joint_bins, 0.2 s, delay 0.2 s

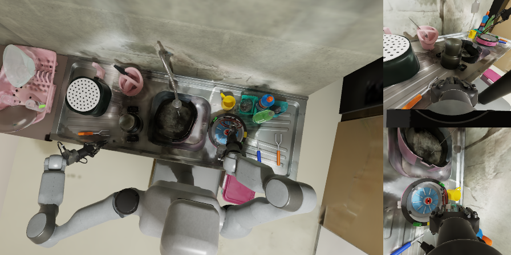R joints 86 70 -140 141 84 -21 28, 425 -179 187, 63 4 -78, 78 4 63, 39. L joints 158 -33 -89 -92 -55 -14 57, 197 504 83, 55 -55 -63, -62 -77 14, 14. Camera 263 3 1490, 8 2 -100, 20 -98 0

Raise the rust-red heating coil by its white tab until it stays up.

119 129 131 108 122 129 115 108 116 159 123 172 154 99 159 39
